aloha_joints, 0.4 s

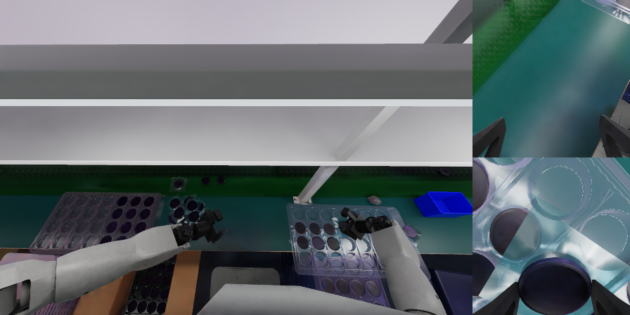R joints 11 -24 -15 69 38 -12 61, 371 -513 69, 19 20 -96, 71 -71 -1, 63. L joints 20 61 -80 -105 40 7 -4, 350 143 194, 41 -59 -70, -82 -58 0, 84. Torso joints -30. Base. Camera 164 59 1012, 56 2 -83, 2 -100 -1
[0.350, 1.062, -1.391, -1.834, 0.706, 0.126, -0.071, 0.93, 0.191, -0.418, -0.255, 1.196, 0.660, -0.210, 1.059, 0.69, -0.030, 0.000, 0.000, 0.000]

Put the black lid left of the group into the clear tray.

[0.350, 1.062, -1.391, -1.834, 0.706, 0.126, -0.071, 0.94, 0.182, -0.422, -0.261, 1.158, 0.656, -0.183, 1.044, 0.55, -0.030, 0.000, 0.000, 0.000]
